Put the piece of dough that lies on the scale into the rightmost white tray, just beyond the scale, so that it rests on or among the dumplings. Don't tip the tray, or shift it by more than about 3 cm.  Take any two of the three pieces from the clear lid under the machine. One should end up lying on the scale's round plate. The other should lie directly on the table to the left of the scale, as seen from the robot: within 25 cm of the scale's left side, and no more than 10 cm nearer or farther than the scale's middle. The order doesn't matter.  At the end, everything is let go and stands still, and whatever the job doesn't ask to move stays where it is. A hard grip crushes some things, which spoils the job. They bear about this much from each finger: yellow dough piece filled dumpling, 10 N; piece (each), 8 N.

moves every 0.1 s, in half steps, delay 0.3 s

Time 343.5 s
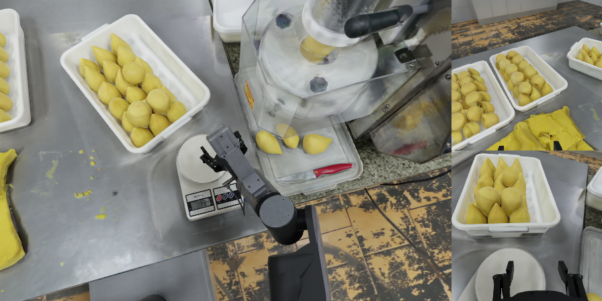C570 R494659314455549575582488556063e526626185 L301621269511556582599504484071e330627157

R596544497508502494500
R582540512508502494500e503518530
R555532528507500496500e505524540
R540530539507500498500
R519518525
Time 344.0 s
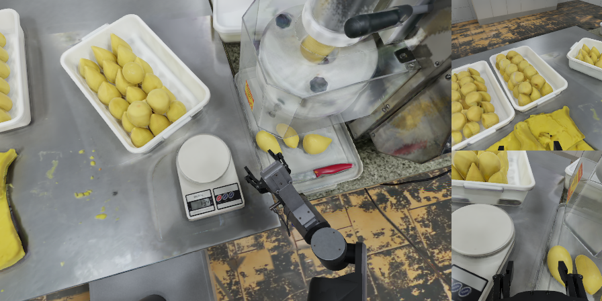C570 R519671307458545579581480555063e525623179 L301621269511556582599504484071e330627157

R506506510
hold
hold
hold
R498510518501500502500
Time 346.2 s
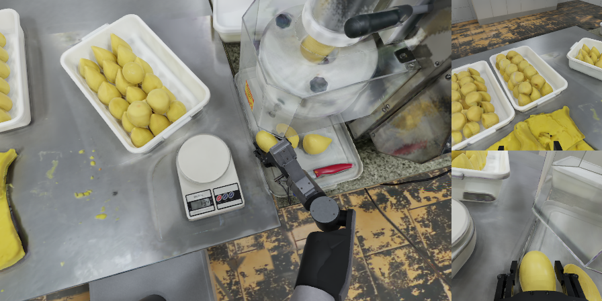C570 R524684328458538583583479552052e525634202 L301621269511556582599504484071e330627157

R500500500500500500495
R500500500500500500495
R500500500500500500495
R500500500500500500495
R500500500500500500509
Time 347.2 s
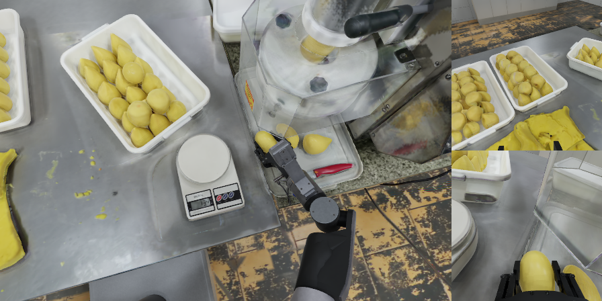C570 R524683327458537583583479552045e525633200 L301621269511556582599504484071e330627157

R479470450
R487482468
R499494487
hold
hold
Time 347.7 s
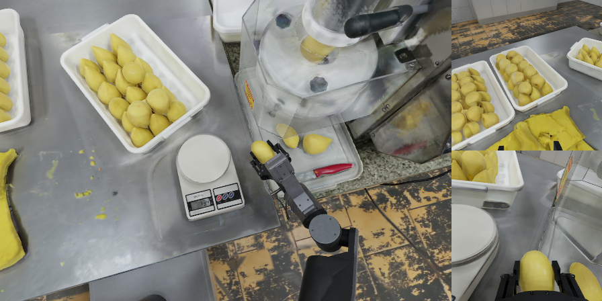C570 R520676316458537582583479552045e524630189 L301621269511556582599504484071e330627157

hold
hold
hold
hold
hold
R485490484500502502500
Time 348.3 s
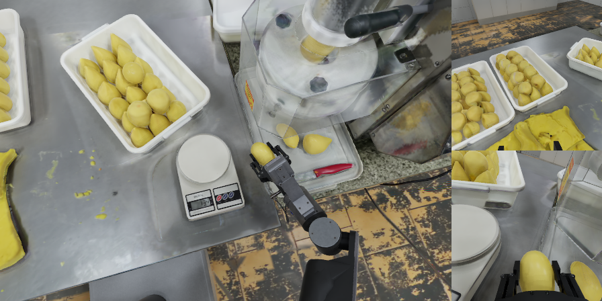C570 R520675315458538583583479552045e523629186 L301621269511556582599504484071e330627157

R469478466
R451474449
R442472443500502502500
R420472439
R404470439
R383476449
R373482456
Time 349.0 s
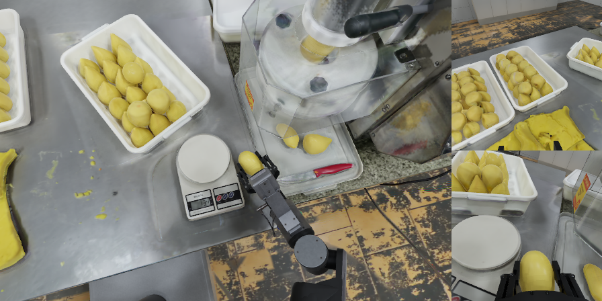C570 R510669306459537584584480550045e517626175 L301621269511556582599504484071e330627157

R365490471e447494464
R363496481
R362508491500496502500
R363518497
R378526503e495526521
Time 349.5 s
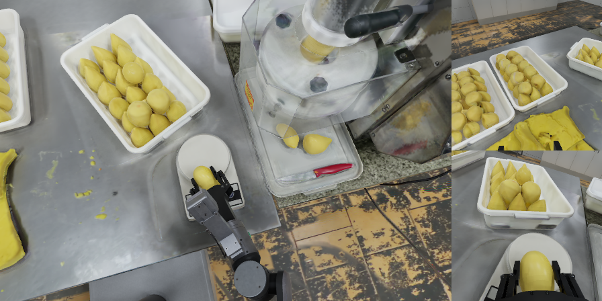C570 R481665296460538584584479550045e505623162 L301621269511556582599504484071e330627157

R391530506e503528530
R417548502500494500500
R437552503
R464548504
R479542503e515516524
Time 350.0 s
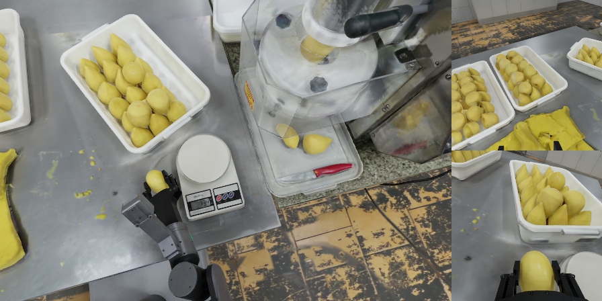C570 R453672295460538583584479550045e500628164 L301621269511556582599504484071e330627157

R489530503e525510523
R489520501
R491508502502498500527
R494502501502498500527
R496500499500498500517
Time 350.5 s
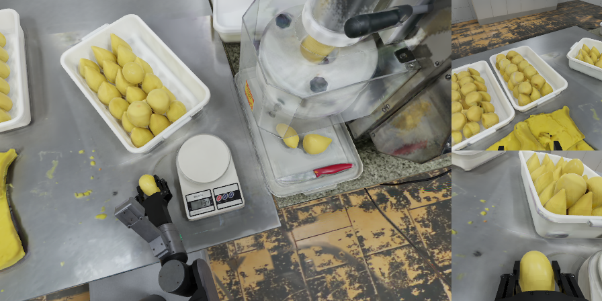C570 R447683296459538583584480551045e501632169 L301621269511556582599504484071e330627157

R496500499
R496500499
R496500499
hold
hold
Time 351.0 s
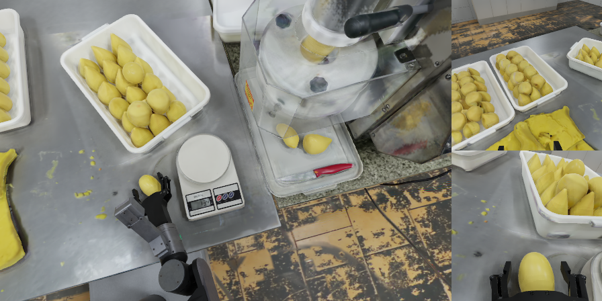C570 R446683296458538583583479551070e501632169 L301621269511556582599504484071e330627157

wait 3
R504482491
R511466482
R525456473
R536452470
R557458477501500496500
R576466484
R600478496501500494500
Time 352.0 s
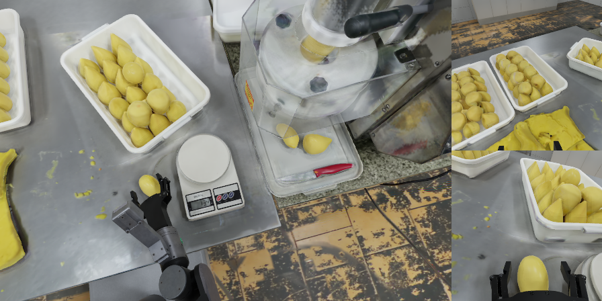C570 R448676293458537583583480552070e504627166 L301621269511556582599504484071e330627157

R616488504502500492500
R629498511502500490493
R632502514502498490493
R635504519502500490487
R637504521502500490490
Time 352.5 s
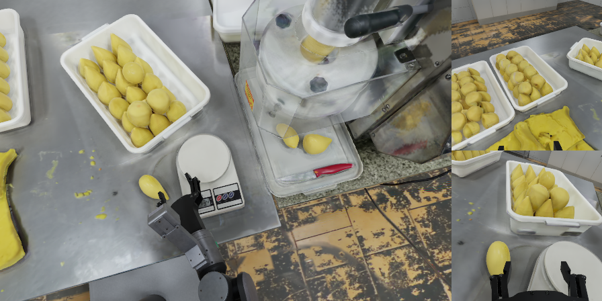C570 R470668292458537583582477552069e513617162 L301621269511556582599504484071e330627157

R634506523502500492494
R634506525502500492500
R632508532504500491500
R630508540504498491500
R620510546502498492500
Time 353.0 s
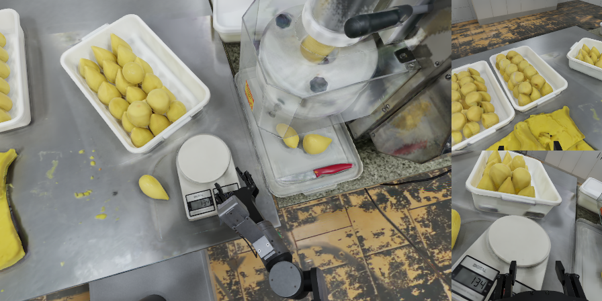C570 R502669296458538583580472553055e523614168 L301621269511556582599504484071e330627157

R615508551502498492500e533522568
R595512550502498492500e525524568
R582510553503500495500
R556514551501500496500
R541516549
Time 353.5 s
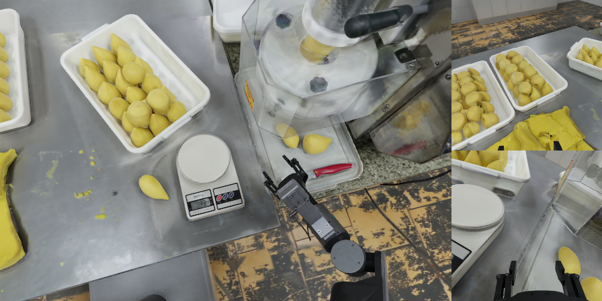C570 R531673305458540582576466556055e532617182 L301621269511556582599504484071e330627157

R519508531
R507500512
hold
hold
hold
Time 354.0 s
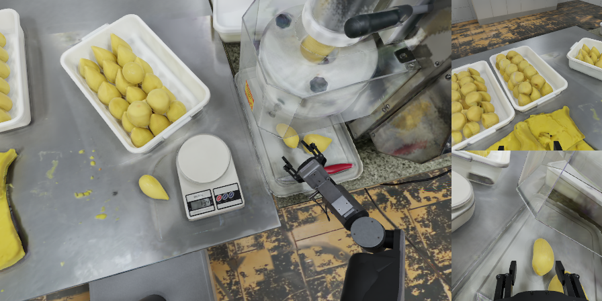C570 R542676315459540582575464555055e536620195 L301621269511556582599504484071e330627157

R502514519503498497500
R499528537503496495500
R496528559503498495500
R495524569506498493500
R490518566505498495500
R490516559
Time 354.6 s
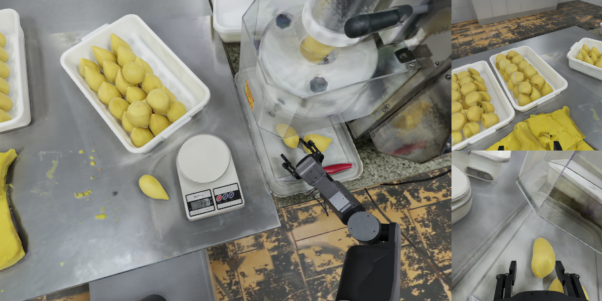C570 R542680320459541581573461556055e536622200 L301621269511556582599504484071e330627157

R489512545
R492508533
R496502517502500500495
R498500508500500500495
R500500502500500500495
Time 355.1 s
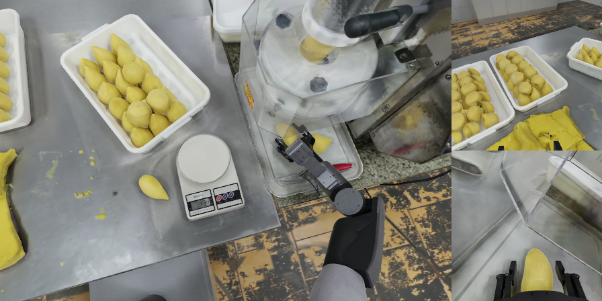C570 R539685333459540582571458556055e534626213 L301621269511556582599504484071e330627157

R502500500500500500495
R502500500500500500495
R500500500500500500495
R500498500500500500495
R500500500500500500495
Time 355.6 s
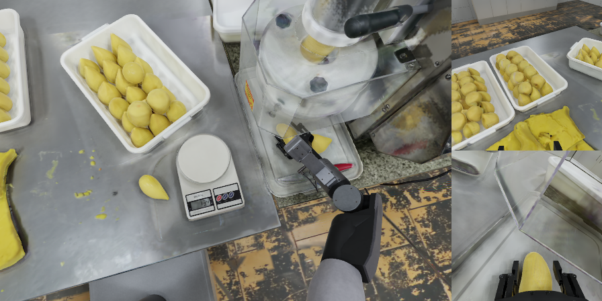C570 R539686334459540582571458556047e534627215 L301621269511556582599504484071e330627157

R500500500500500500495
R502500499500500500495
R500500500500500500495
R500500500500500500495
R500500500500500500495
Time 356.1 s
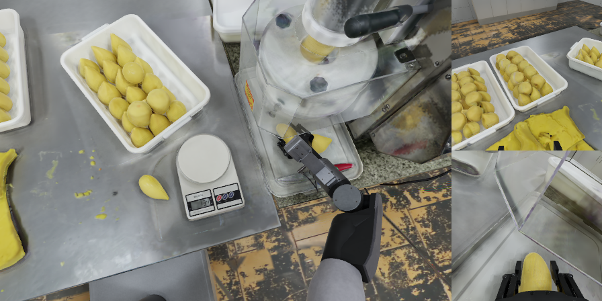C570 R539686334459540582571458556039e534627215 L301621269511556582599504484071e330627157

R500500500500500500495
R500500500500500500495
R500500500500500500509
R501492486
R505484472
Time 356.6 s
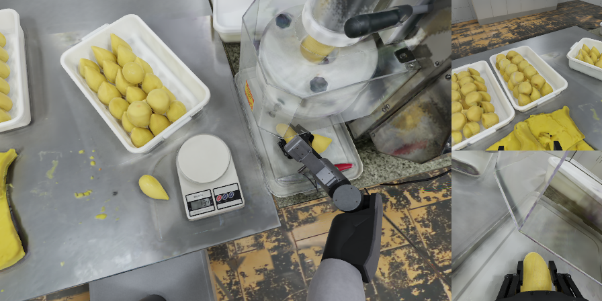C570 R539686334459540582571458556035e534626215 L301621269511556582599504484071e330627157

R506478460
R503476453
R490478448
R479484443500502502500
R484492463
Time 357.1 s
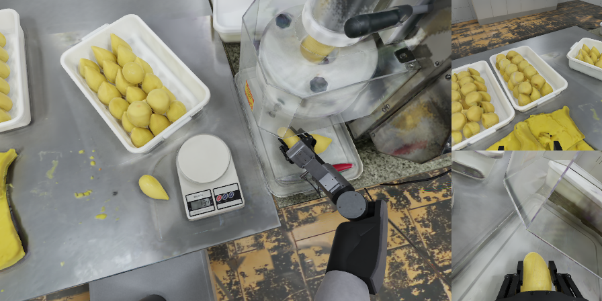C570 R539682329458539582571458556035e535624209 L301621269511556582599504484071e330627157

R498500485
hold
R502496500
R502496500
hold
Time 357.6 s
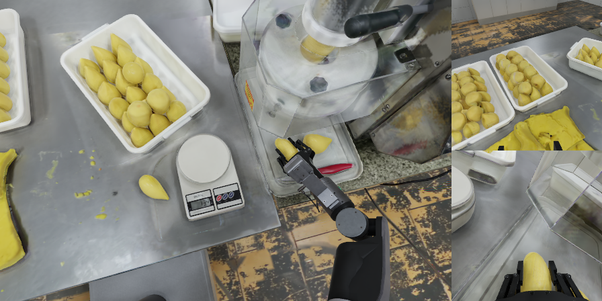C570 R537679321458540582572459556035e535622199 L301621269511556582599504484071e330627157

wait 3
R481496483
R465492467501502502500
R444494453
R434492451501502502500
R413476460
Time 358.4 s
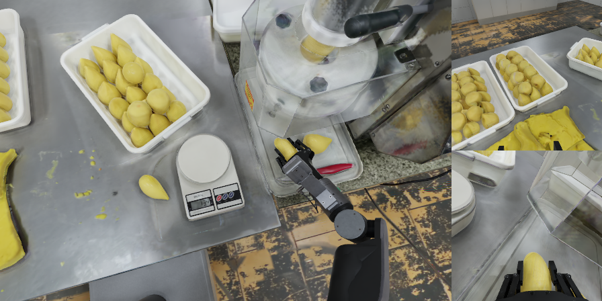C570 R535678319459538583572458555035e535622196 L301621269511556582599504484071e330627157

R403464468
R390450485
R388446495500496498500e475504467
R388454503e479512485
R396462512500496500500
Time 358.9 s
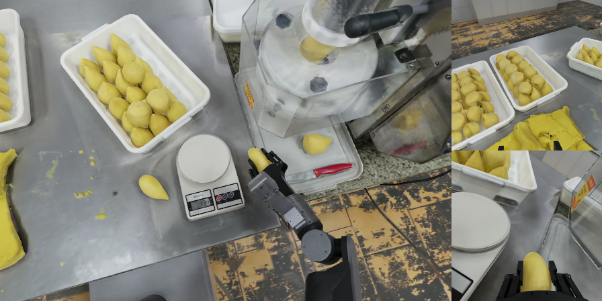C570 R515672311460537584574459553035e529620181 L301621269511556582599504484071e330627157

R408476514
R416482516500496500500
R431502514
R441516512
R463530507
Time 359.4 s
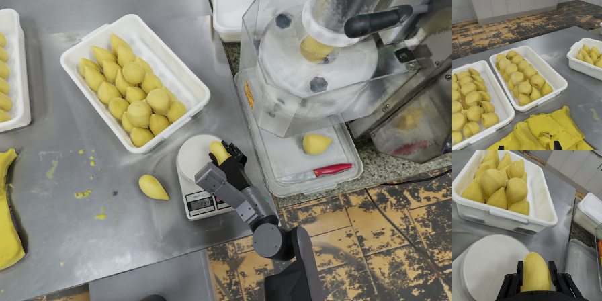C570 R491664312460539583572458555035e525622179 L301621269511556582599504484071e330627157

R478534505
R489528503
R491518502
R496508501
R496502501
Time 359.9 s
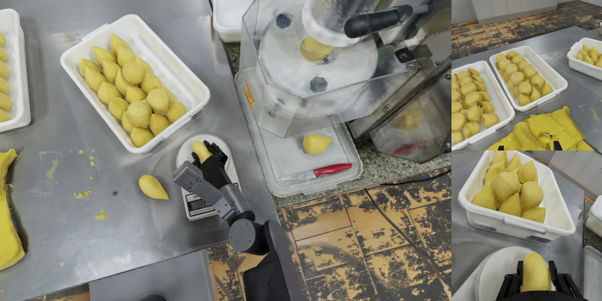C570 R482669314459540582572458556035e524626182 L301621269511556582599504484071e330627157

R496500501
R496500501
R496500501
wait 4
R500500500499500498518
R500500500499500498518
R500500500500500500511
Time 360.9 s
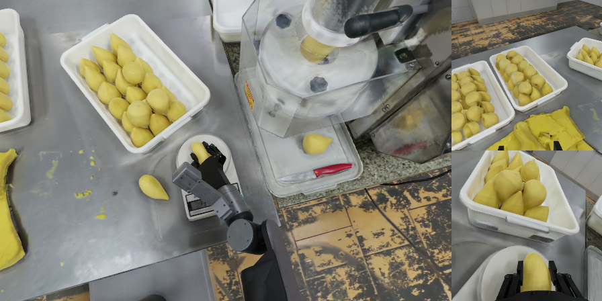C570 R481671314459539582572458556035e523627183 L301621269511556582599504484071e330627157

hold
hold
hold
hold
R498486491
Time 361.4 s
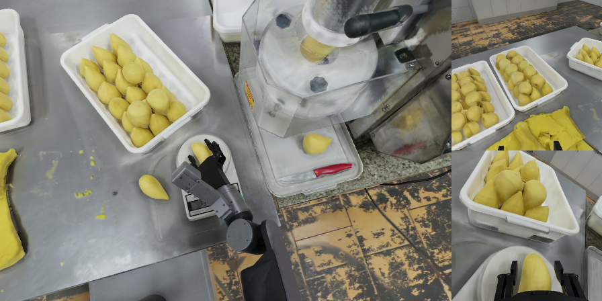C570 R481671314459539582571458556052e523627182 L301621269511556582599504484071e330627157

R496472483
R496460474500500500519
R497456468498500500519
R498450467498500500512
R498450467
R497454468
R496460472
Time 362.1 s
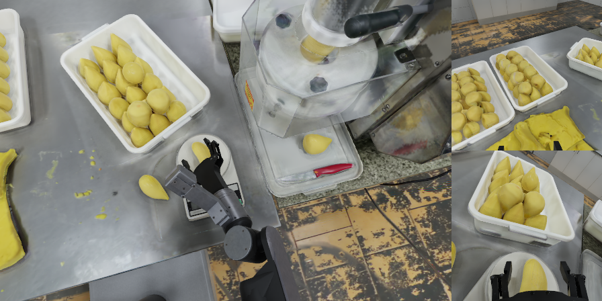C570 R479662310458539582571458556069e524623178 L301621269511556582599504484071e330627157

R500478484
R502494492
R503502497
hold
hold
